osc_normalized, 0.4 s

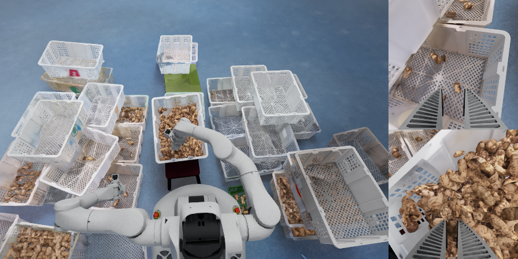R 576 131 409, 21 18 -96, 83 -56 8, 20. L 368 536 236, 35 22 -91, 16 -97 -17, 41. Camera -90 25 1659, 54 -2 -84, -5 -100 0

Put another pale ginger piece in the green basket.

[-0.005, 0.002, 0.177, -0.003, 0.004, 0.002, 1.00, 0.000, 0.000, 0.000, 0.000, 0.000, 0.000, 0.29]
